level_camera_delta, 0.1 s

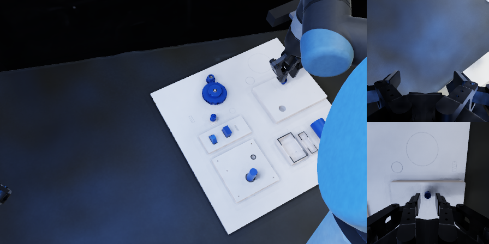R 249 684 460, 0 100 0, 89 0 46, 26. L -276 443 130, 1 100 -1, 86 -1 -51, 85. Camera 748, 0 90 44, 100 0 0

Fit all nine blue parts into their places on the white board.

R499504500500500500501
